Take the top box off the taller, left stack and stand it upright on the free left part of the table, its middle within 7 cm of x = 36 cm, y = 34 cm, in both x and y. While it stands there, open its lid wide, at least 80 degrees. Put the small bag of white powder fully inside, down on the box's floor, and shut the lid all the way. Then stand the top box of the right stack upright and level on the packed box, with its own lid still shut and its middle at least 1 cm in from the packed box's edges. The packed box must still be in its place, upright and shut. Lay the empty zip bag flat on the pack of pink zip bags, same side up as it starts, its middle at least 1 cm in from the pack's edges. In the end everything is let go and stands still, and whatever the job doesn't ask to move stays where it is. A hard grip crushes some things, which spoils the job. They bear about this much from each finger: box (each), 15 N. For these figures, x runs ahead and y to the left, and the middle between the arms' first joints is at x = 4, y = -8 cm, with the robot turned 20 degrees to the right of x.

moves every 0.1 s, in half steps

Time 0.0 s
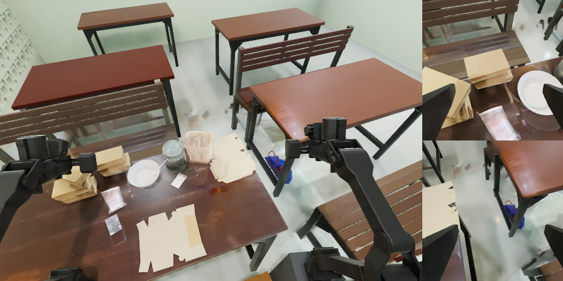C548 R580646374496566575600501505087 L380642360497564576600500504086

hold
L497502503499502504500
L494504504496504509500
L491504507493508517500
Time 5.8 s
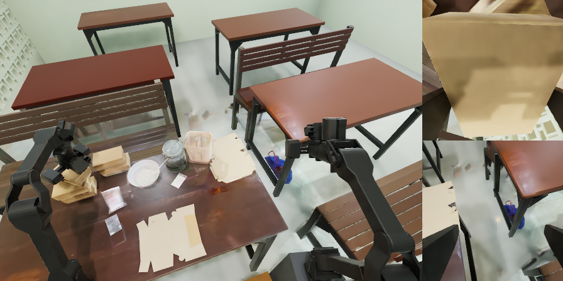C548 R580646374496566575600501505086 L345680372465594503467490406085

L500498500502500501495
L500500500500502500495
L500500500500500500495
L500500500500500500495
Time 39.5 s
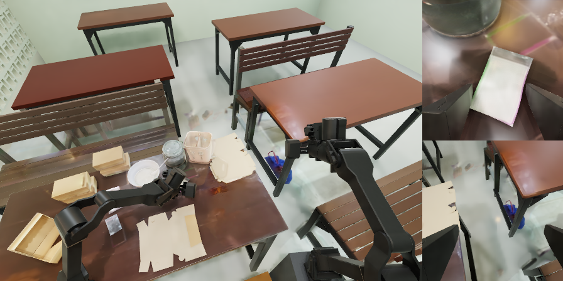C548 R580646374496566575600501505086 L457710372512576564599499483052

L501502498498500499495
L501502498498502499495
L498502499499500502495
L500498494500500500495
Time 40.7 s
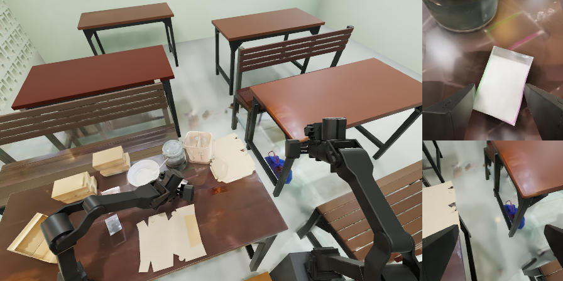C548 R580646374496566575600501505086 L456705365513577562598499482047

L487478489
L487478489
L485476488
L485476488
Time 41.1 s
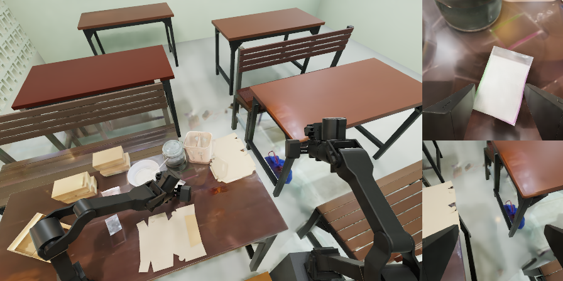C548 R580646374496566575600501505086 L453701362513577562598499482047

L487478489
L489482489
L490484492
L494488498
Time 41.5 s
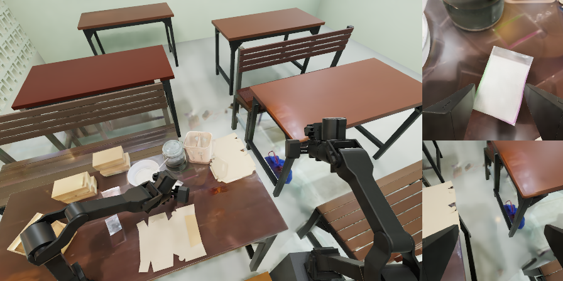C548 R580646374496566575600501505086 L452698360513577562598499482047

L497492501
L499494504
L499494504
L499494504
L499494504
L497496501
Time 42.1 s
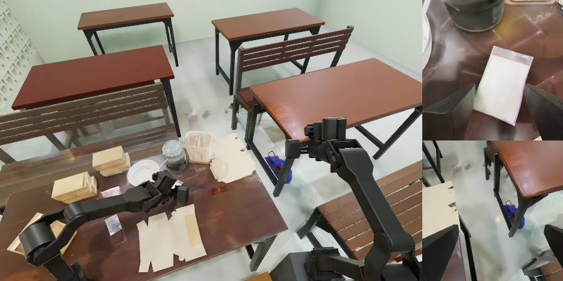C548 R580646374496566575600501505086 L451698360513577563598499482047

hold
hold
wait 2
L488496504499500502500
L454488512498498510500
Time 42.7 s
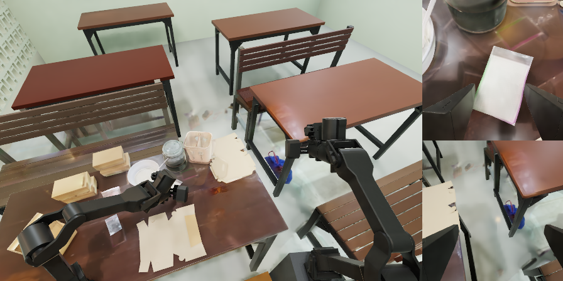C548 R580646374496566575600501505086 L449697361511577563598500483047

L406476519497494518500
L362466516494490526500
L327460507490488530500
L303456486487488533500
